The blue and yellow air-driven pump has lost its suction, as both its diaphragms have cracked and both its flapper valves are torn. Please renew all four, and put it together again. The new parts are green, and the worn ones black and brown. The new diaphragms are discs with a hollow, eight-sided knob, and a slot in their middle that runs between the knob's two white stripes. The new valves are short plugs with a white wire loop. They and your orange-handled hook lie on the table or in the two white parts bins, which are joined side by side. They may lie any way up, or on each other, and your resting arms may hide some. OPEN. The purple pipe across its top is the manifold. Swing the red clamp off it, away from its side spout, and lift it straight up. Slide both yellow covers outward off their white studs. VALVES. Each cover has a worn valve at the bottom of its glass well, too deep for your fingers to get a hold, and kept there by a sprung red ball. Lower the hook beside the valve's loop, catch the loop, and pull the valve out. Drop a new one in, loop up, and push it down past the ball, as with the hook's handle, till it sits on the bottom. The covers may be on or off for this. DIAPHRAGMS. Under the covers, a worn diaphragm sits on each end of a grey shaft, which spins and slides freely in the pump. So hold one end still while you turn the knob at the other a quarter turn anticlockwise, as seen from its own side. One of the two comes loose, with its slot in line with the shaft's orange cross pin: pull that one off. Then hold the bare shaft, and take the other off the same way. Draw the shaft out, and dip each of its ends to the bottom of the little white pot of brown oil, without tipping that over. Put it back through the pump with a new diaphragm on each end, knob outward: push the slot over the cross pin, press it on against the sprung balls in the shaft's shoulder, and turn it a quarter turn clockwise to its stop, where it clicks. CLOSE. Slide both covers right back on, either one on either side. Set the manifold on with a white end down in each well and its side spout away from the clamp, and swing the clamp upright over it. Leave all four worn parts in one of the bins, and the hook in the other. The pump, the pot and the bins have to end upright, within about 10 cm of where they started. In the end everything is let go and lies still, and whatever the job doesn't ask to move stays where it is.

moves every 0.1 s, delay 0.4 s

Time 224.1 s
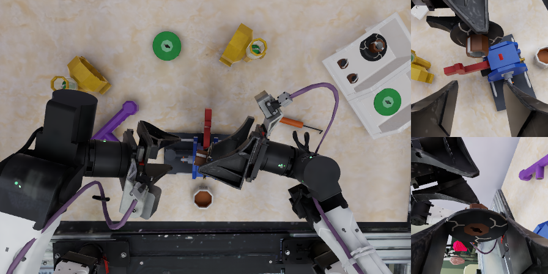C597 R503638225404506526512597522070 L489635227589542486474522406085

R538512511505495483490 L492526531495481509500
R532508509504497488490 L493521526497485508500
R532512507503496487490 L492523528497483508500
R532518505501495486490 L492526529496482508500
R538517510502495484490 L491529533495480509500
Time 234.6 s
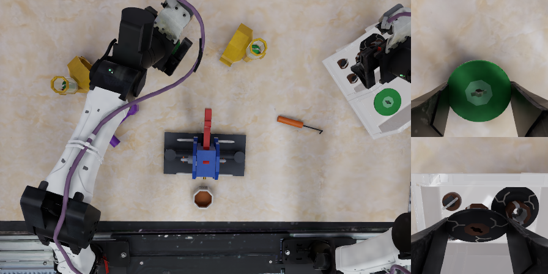C597 R601684277467582547582501557070 L482690286540579547576500435069

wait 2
R500500500500500500514 L497485496
R500500500500500500514 L493471492
R500500500500500500513 L492464490
L493452487500500498490
L496447485501500496490
L497454484500500495490
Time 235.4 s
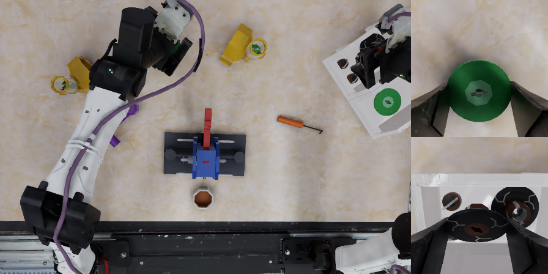C597 R601684277467582547582501557081 L482690285539580546576499435069

R500487500 L504451476498498489490
R500474500 L511449467496497482490
R500461500 L517446457494497477490
R500450502 L521443453494497473490
R491448494503497502463 L525441455494497472490
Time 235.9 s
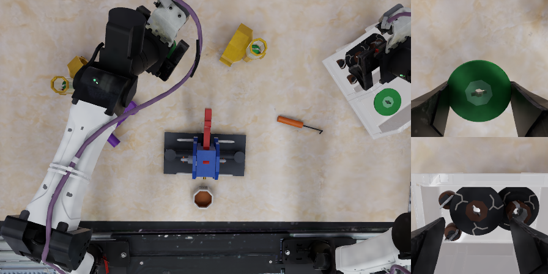C597 R601684277467582547582501557082 L481672282541577548577499436069

R482451485503495504463 L527442457495496471490
R470459475505491507473 L527451463495497472490
R462459471509489508500 L526461466495497474490
R456461471512487509500 L526469469496499477490
R453463477515485509500 L526476471496499478490
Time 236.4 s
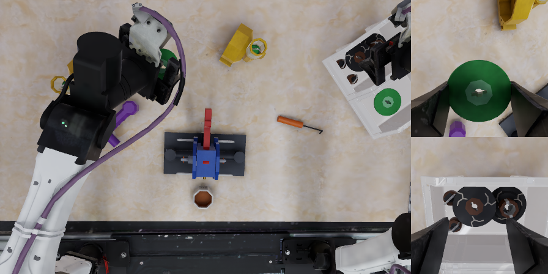C597 R601674277466582546582502558047 L485650267557566549578476442070

R452464483517484510500 L525480471497499478490
R455467484516485510500 L524481473498499478490
R455468482516485510500 L523483473499499478490
R454467481517485510500 L523483475500499478490
R454467480517485510500 L522486475500499478490
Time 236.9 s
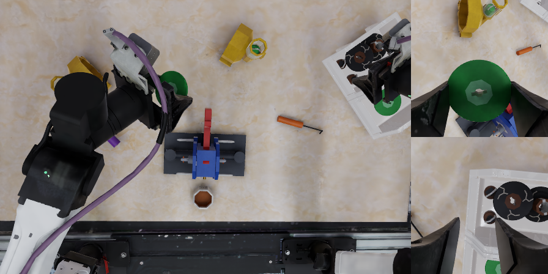C597 R588666265452575546574507567046 L491638254569553550572454448070

R454466480517485511500 L522488475500499478490
R454466480517485511500 L522490475501498477490
R455469480516485511500 L521491476501498478490
R454469478516485511500 L520492476501497478490
R454469478516485511500 L519491479502496478490
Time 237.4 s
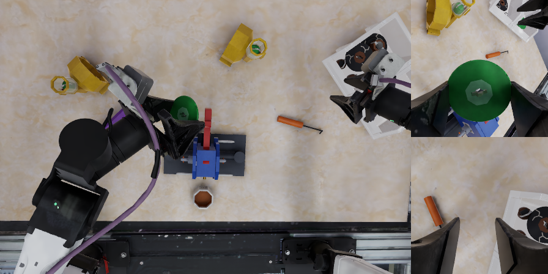C597 R573661256437563545562506578046 L496636244577539551563437454070

R456470478515485511500 L517491480502495478490
R455469477515485512500 L516491480502495478490
R455470476514486512500 L516490480502494478490
R456472475513486512500 L514489480502494478490
R456471474513486512500 L510488488503495483490
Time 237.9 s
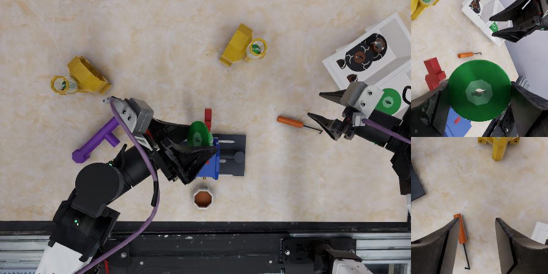C597 R558656247424549542548501588046 L503637232582523552548423458070

R457470475513486513500 L504487497504496488490
R458471475512487513500 L500486504504496492490
R457471474512486513500 L499491503504497494490
R458470475513487512500 L499496502503498496490
R461471476512487512500 L499498501502498497490
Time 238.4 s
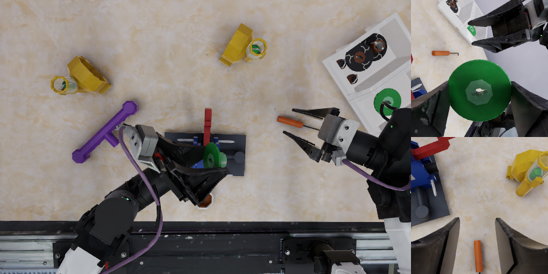C597 R543651238413535534534494594046 L508637224583509554535415461070

R472475482510491509500
R477476485509492509500
R480479487508494507500 L501502500
R480481486507493507500 L501503499
R481481486506494506500 L501503499
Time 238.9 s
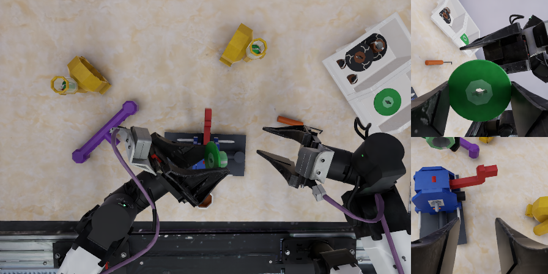C597 R529646229405521522520487597046 L508635225582503557532414459070

R485482488506495506500 L501504499
R487484490505496505500 L501504500
R489485490504496504500 L500504500
R489486491504497504500 L500504500
R490487490504497504500 L500504500
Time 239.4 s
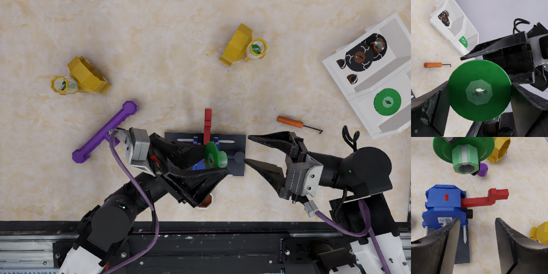C597 R522644226402514517514482597046 L508634225582502557531414458070

R491489491503497503500 L500503501
R493488493503498503500 L500502501
R495488495503499502500 L500502501
R497490496
R497491495
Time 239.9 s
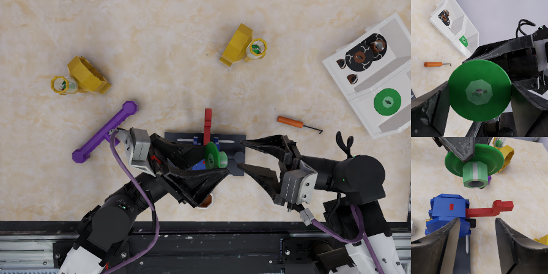C597 R519642223402511514511480597046 L508634225582502557531414459070

R498491496
R498492496
R498493496
R499496498
hold
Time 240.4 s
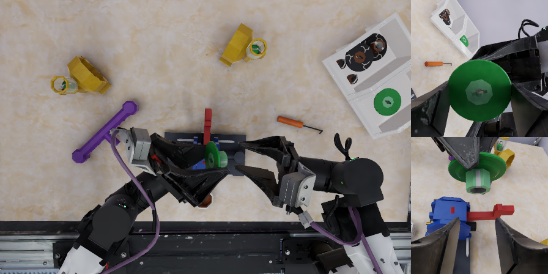C597 R518641223401510513511479597046 L508635225582502557531414459070

hold
hold
R500501501
hold
R500501502
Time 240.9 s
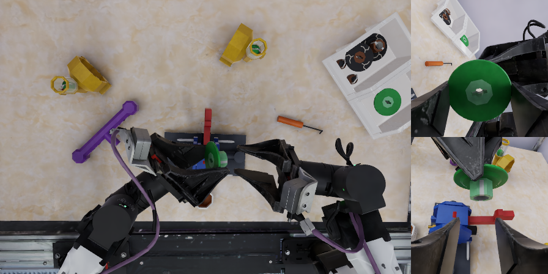C597 R518639222401508512510477597046 L508635225582503557531414459070

hold
R492498502498498500500
R485496503497497500500
R481494504497496500500
R482491507497497500500
R486490507
R488492506
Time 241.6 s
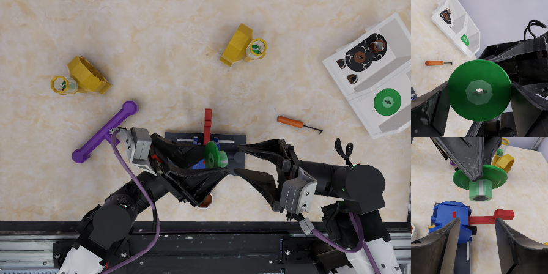C597 R517639221401508511509478597046 L508635225582503557532414459070

R489494505
R489495505
R490494506
R490493506
R493494506
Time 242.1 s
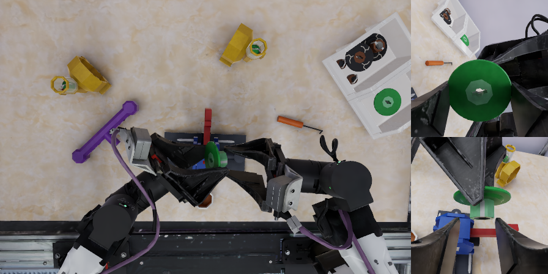C597 R511637221401508508506480598046 L508635225582503557532414459070

R495495506
R497496506
R498497506
R498496505
R498496505
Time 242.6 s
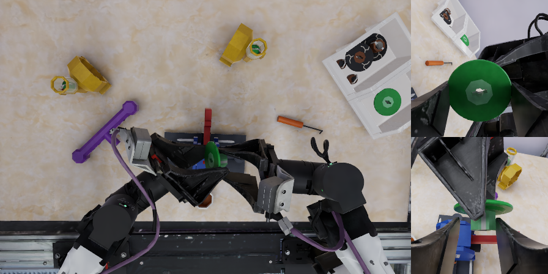C597 R508636221401509508506480598046 L508635225582503557532414459070

R498497504
R499499502
hold
hold
hold
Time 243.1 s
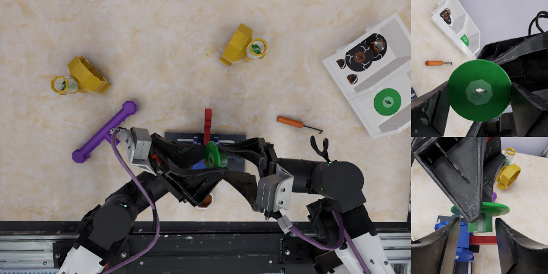C597 R508635223401509508506480598046 L508635225582503557532414459069

hold
hold
R500499500501500501460
R500499500501500501460
R500499500501500501466
R499500499501499501473
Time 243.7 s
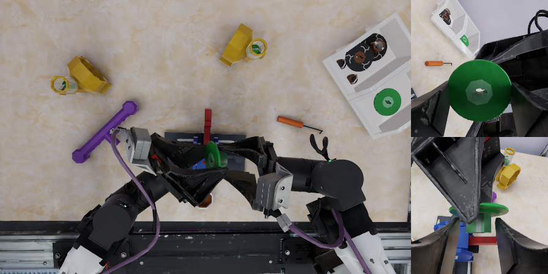C597 R508636223401509508506481598046 L508635225582503557532414459069

R500500499501499501473
R500500499501499500473
hold
hold
hold
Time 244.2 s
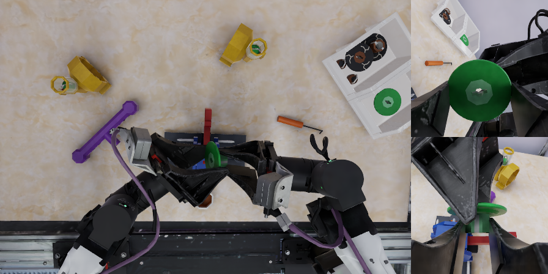C597 R508636223401509509507481598028 L508635225582503557532414459070

hold
L500500500500500500520
L500500500500500500520
L500500500500500500519
hold
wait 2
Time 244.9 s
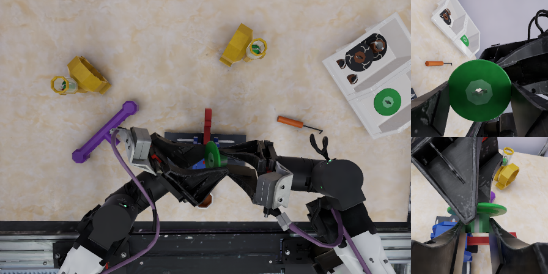C597 R508636223401509508507481598028 L508635225582503557532414459086

hold
hold
hold
L490496499
L482493499
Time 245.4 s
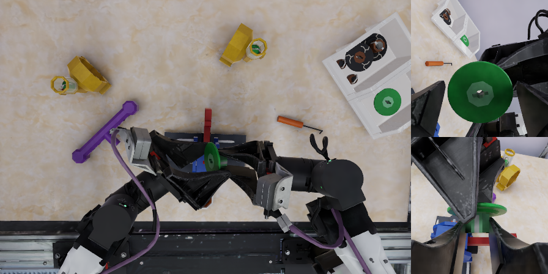C597 R508636223401509508506480598028 L508635225582503557532414459088

L477491497
L481492495
L485497492499503501500
L488505491497504502500
L487508492497504503500
L487506492497503502500
L489505490497503502500
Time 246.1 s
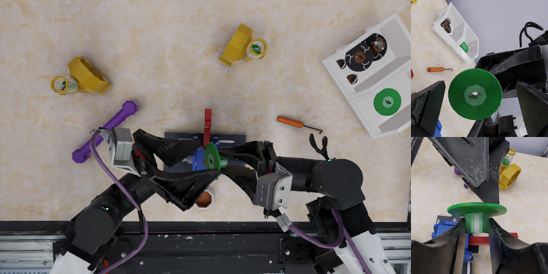C597 R508636223401509508506481598028 L502630226581499559531415457088

L490506490497503502500
L490507491497503502500
L491509492497503502500
L494510492497502502500
L496511491496503502500
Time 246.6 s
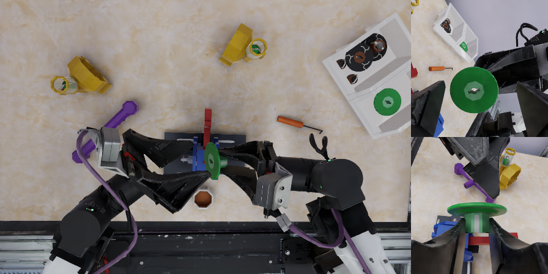C597 R508636223401509508506481598028 L498628226581500559531415457088

L498511491496502502500
L498512492496502502500
L498511493497502502500
L498511493497502502500
L498510494497502502500
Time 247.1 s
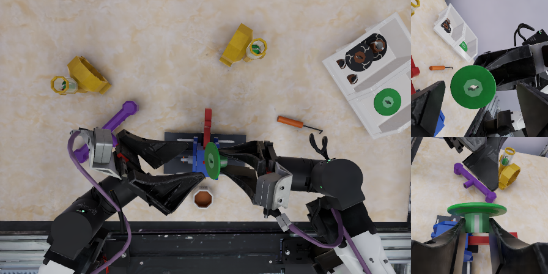C597 R508636223401509508506481598028 L496627226581500558531415457088

L498509495
L499506498
L500503499
hold
hold
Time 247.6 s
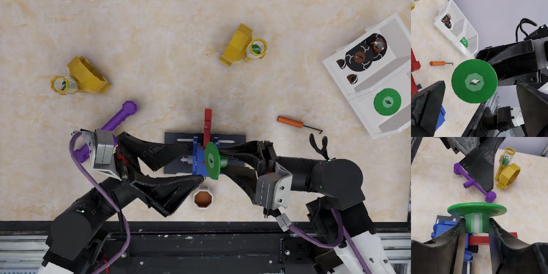C597 R508636223401509508506481598028 L496629224582502557531415458088

hold
L495503499507501503460
L490506498514502507460
L486509496520503511460
L486505495525504512485
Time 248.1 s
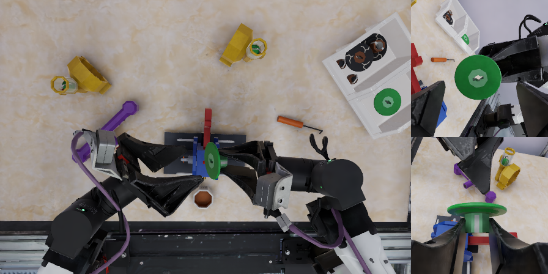C597 R508636223401509508506480598028 L496630224583504556532414459088

L487502494528506513490
L487502494529507513500
L487503495529507514500
L487504494529507514500
L488504494529507514500
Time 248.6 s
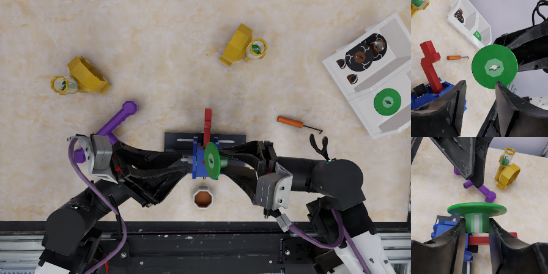C597 R508636223401509508506480598028 L490635223583505555540426445036

L488504493529507514500
L488505494529507514500
L488506494529507514500
L490508495528507514500
L491509495528507514500
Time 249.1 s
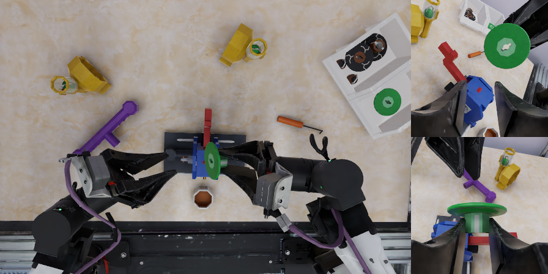C597 R508636223401509508506480598028 L484639221586504550546453425036

L493510495528506514500
L494511495528506514500
L496512496528506514500
L498512497528506515500
L500513498528506515500
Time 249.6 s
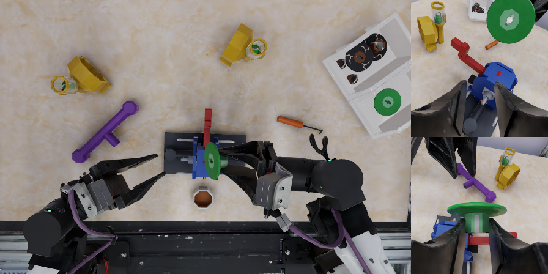C597 R508636223401509508506480598028 L480644220589505545546486412036

L501516499527505515500
L503518499527506515500
L505520499526505514500
L508521499526506514500
L510521498526506514500
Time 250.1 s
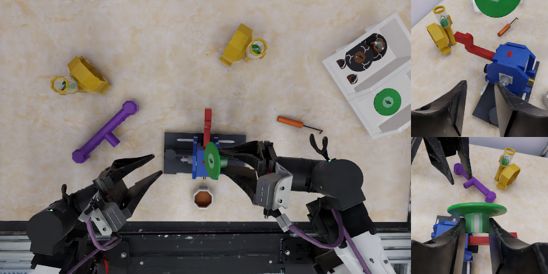C597 R508636223401509508506480598028 L478650218591507542540521411036

L509520500527505515500
L508519502528504515500
L508519503528503514500
L507520503527503514500
L505513504520502510500
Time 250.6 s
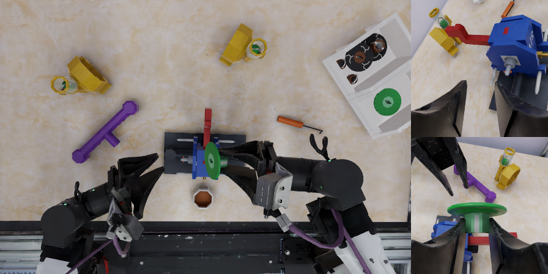C597 R508636223401509508506480598028 L480659217592512537526551418036

L505509505520501509500
L505506505519501508500
L505510503517501508500
L504508502512500506500
L503506503512500505500
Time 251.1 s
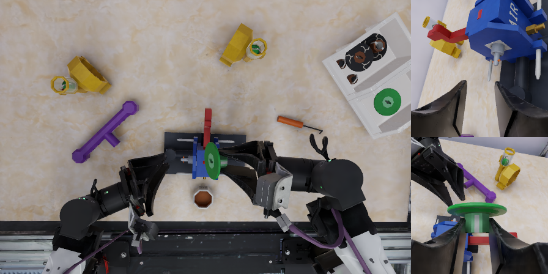C597 R508636223401509508506480598028 L481666217592517536512574434036

L504505503511500505500
L504508502511501506500
L504509502511501506500
L504508502510500505500
L503506502507500504500
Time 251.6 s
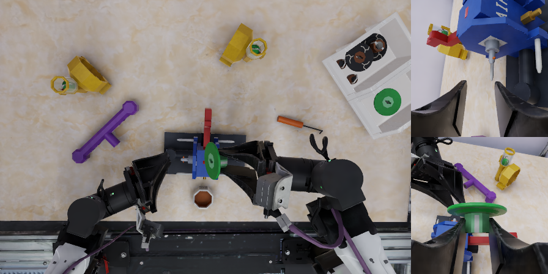C597 R508636223401509508506480598028 L483669217592518536504585447036

L502502502505499502500
L501499502503499501500
L501500502
hold
L502501501
